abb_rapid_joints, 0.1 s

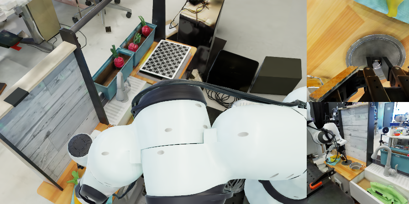R joints 42 64 -23 -106 33 170 43, 598 122 19, 19 -18 -97, 68 73 0, 18. Camera 223 340 915, 28 -54 -79, -89 -46 0
MoveAbsJ [41.7,63.6,-23.0,-105.6,32.6,170.5,43.2], vmax, fine, tool0;
g_MoveTo 18.2;

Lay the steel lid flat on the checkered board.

MoveAbsJ [41.8,63.3,-23.0,-106.1,32.7,170.6,43.1], vmax, fine, tool0;
g_MoveTo 0.2;
